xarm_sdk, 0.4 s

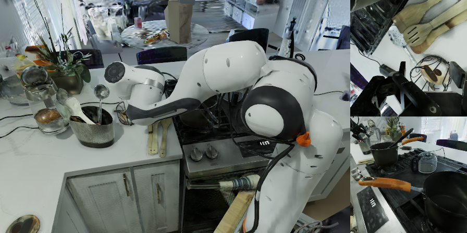R 611 -94 176, 28 -54 -80, 2 83 -55, 65. Camera 8 440 758, 49 -61 -63, -78 -62 0
arm.set_servo_cartesian([611.0, -93.9, 176.3, -145.3, 14.4, -171.9])
arm.set_gripper_position(650)

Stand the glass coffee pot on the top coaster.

arm.set_servo_cartesian([524.8, -308.2, 208.9, -161.2, 19.5, -203.3])
arm.set_gripper_position(657)
